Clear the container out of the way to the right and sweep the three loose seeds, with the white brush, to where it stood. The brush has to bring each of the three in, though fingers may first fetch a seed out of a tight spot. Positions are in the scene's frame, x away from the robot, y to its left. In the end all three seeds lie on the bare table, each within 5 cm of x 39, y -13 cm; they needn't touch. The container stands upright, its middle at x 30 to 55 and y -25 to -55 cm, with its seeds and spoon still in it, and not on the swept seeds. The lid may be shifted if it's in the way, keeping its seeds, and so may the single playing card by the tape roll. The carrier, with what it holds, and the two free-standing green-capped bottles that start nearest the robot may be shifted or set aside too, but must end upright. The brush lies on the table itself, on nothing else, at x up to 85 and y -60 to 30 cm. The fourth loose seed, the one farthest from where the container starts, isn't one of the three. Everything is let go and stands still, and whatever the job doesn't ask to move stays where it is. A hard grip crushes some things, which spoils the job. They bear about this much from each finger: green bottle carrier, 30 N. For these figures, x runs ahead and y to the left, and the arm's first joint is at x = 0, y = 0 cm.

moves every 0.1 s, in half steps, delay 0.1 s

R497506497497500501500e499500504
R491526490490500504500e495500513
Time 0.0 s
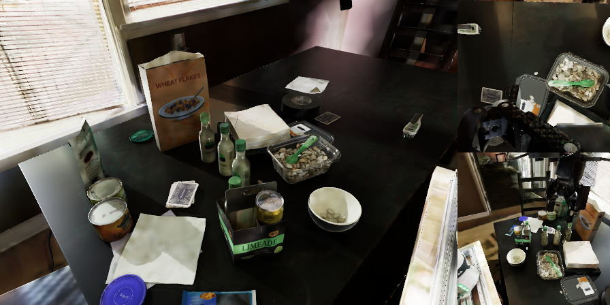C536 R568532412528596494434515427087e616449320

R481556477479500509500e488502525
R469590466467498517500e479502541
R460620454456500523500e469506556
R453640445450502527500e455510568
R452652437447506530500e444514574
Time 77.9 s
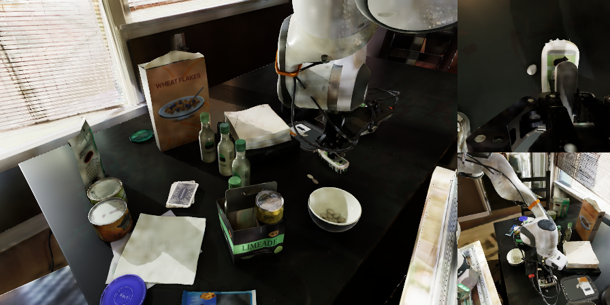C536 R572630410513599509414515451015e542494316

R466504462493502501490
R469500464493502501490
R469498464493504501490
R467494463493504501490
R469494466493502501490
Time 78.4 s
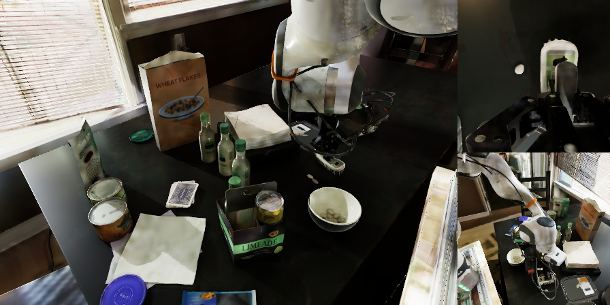C536 R568630408513599509414516452015e542494313

R474494468493502501490
R483494474493502501490
R487492478495504502490
R489492478495504502490
R500500500500500500490
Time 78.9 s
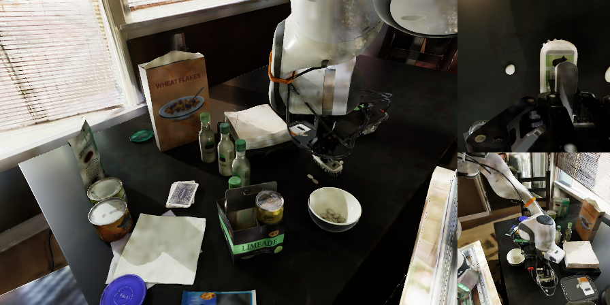C536 R566630406513599509414516451015e542494311

R500500500
R503500503
R505500504
R505500504
R505500504
R505500504
R505500504
R505500504
R506500502
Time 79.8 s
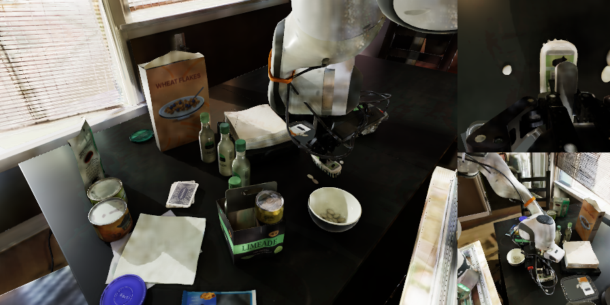C536 R566630406513599509414516451014e543493311

R506500502
R506500502
R504500501
R504500501
R504500501
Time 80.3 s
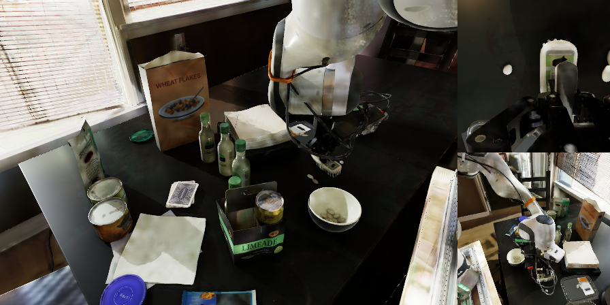C536 R566630406513599509414516451014e543493312

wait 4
R513478505497502503490
R525454512495502507490
R548452526494504510490
R560456533490506515490
R566466535488506519490
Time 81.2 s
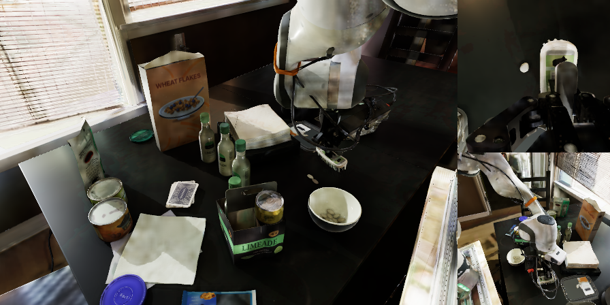C536 R573626410513599508414515452014e544491317

R569478538487506521490
R566484540487506521490
R558488538490504520490
R528488531494502515490
R514498529495502513490
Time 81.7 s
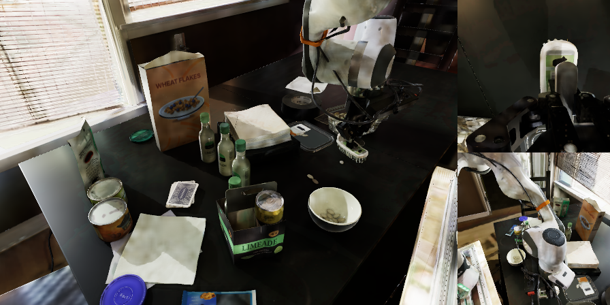C536 R590625417506600501411506455014e548487331

R503504525496500511490
R502510522496500509490
R497518518497500507490
R492524514500500506490
R488526513
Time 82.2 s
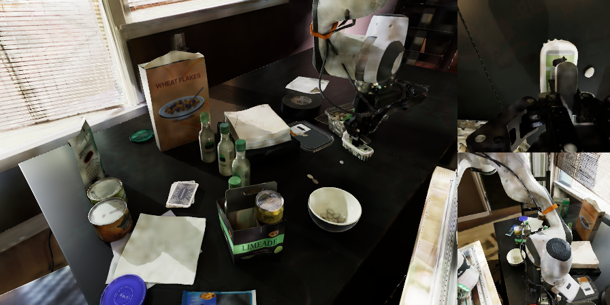C536 R593627419502600499410501456014e550487338

R487526512
R488522513
R490514515
R491510516
R491506516502500501514
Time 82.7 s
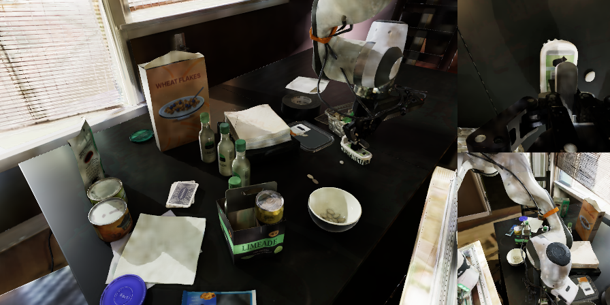C536 R592629418501600498410500456014e549489340

R491504516502500501513
R491504516502500501513
R493504512501500503506
R497504507
R500500504
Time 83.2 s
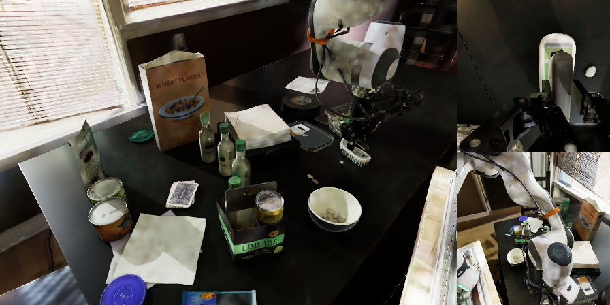C536 R591630420500600499410500456028e549490340

hold
R500496500
R498494499
R497496497
R497496497
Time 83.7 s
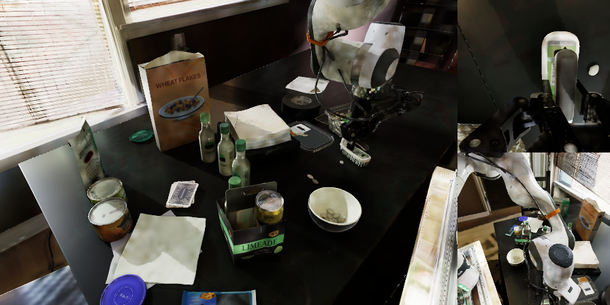C536 R592630421500600499410500456028e548492340

R497490497
R498484495
R498484495
R499488491
R503492488498502499472
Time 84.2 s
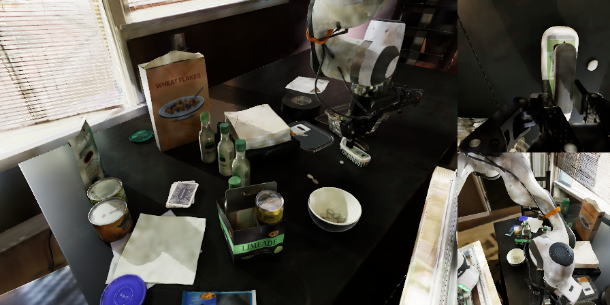C536 R591629422500600500411500455028e548492340

R503496486498502499472
R503496486498502499475
R503496488498502499483
R500496489498502499484
R499496493498500499484
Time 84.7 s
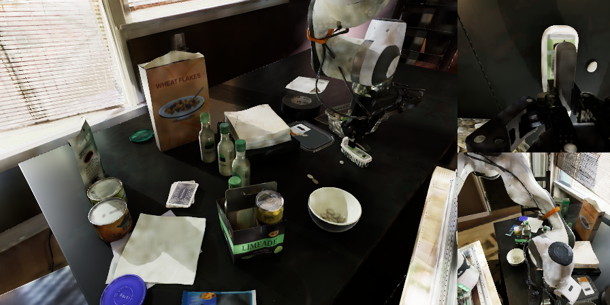C536 R591629421500600500411500455016e548491339

R497496497
R497498501
R499498504
R500498504
R502500505
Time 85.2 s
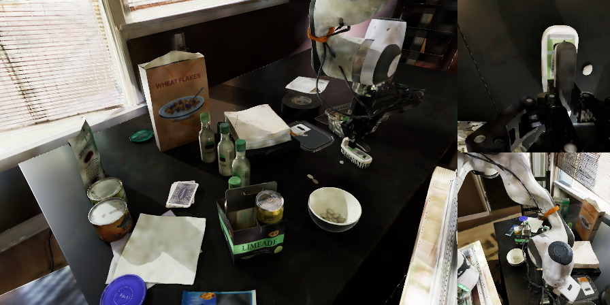C536 R591628420500600499411499455016e548490339

R503500503
R503500503
hold
hold
hold
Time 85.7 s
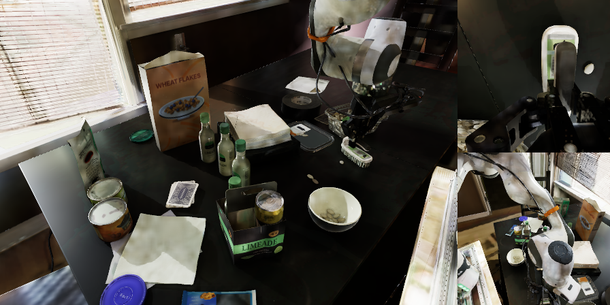C536 R591628420500600499411500455016e548490338

hold
R481504493
R465510486
R444512478
R431516472
R427516468
R425516466
R425514461
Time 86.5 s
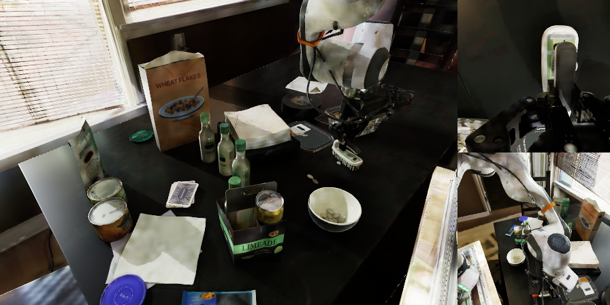C536 R581629417501600500411501455016e547489332

R427514457
R446510463
R451506465
R459510468
R463508470
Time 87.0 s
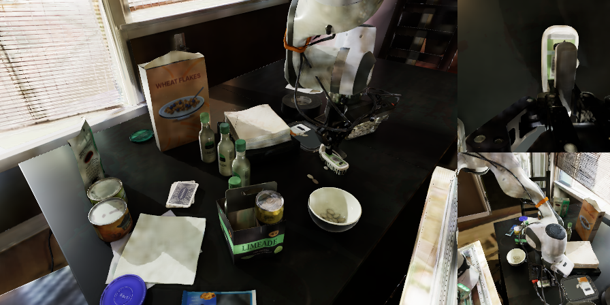C536 R570629412501600500411501455016e546489326

R469510475
R473514476
R477512478
R477508478
R477510478
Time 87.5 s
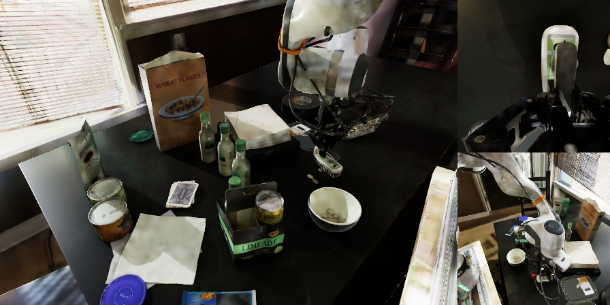C536 R566629410500600501411501455016e546488323

R475508477
R480508479
R485508483
R491510485
R494514489
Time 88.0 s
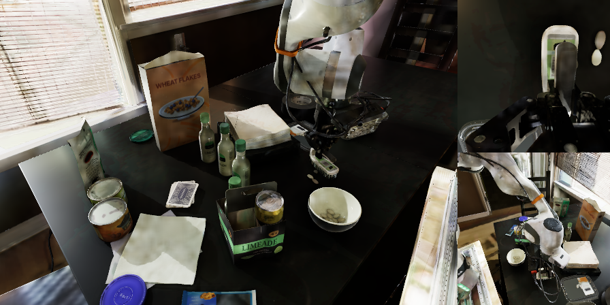C536 R563629409500600501411501455016e546487321

R496516490
R500500500500500500490
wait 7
R509478504
R520454508
R541452516
R551458518
R555474514496500505490
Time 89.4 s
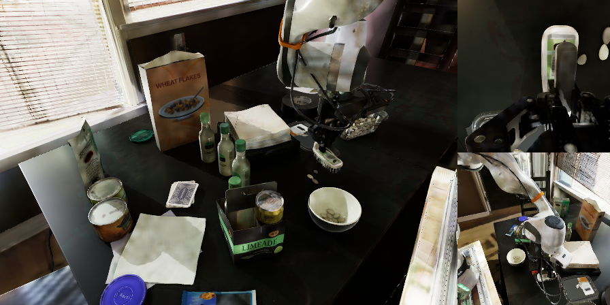C536 R568623412502600502410503456016e548485322

R538486507494498504490
R526506504494496504490
R514518503496496505490
R510526502496494505490
R506528502496494505490
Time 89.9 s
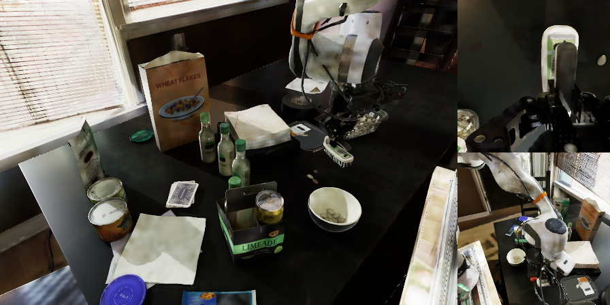C536 R574623413502600500410502457016e549483325

R500528504498496506490
R494528509500496504490
R492530510
R493530512
R497532514
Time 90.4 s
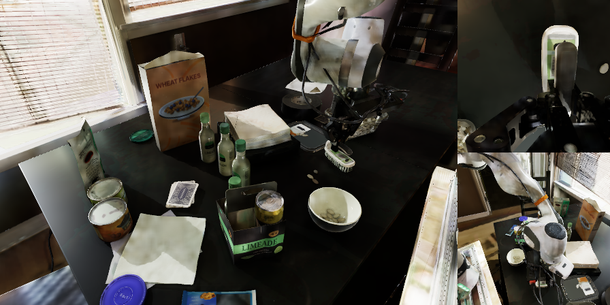C536 R574626412500600499410500457016e549484327

R500528517
R501524518
R501520518
R501516518
R501516518
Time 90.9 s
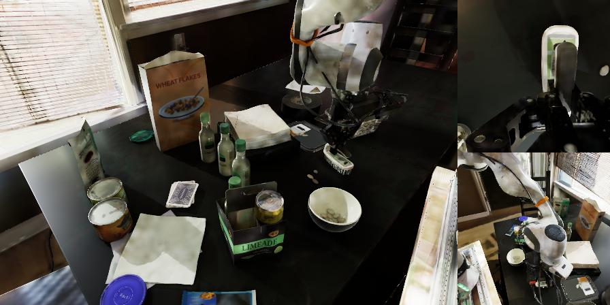C536 R574628412500600499410499456016e548486328

R502514516
R503510510
R500506504
hold
hold
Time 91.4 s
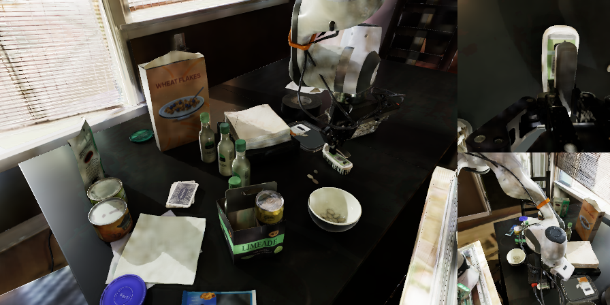C536 R575629414500600500411500455016e547488329

hold
R498502499497500501537
R498502499497500501537
R498502499497500501537
R499502497497500501534
R498502495497500501524
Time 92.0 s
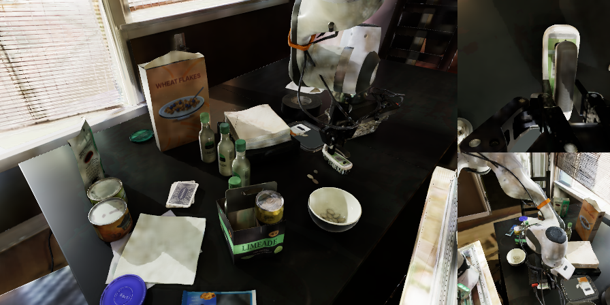C536 R575629414501600500411501455037e547488329

R498500495499500502516
R497498497499500502506
R497498497
R497498497
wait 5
R499468497
R499440497
R499396497500500500515
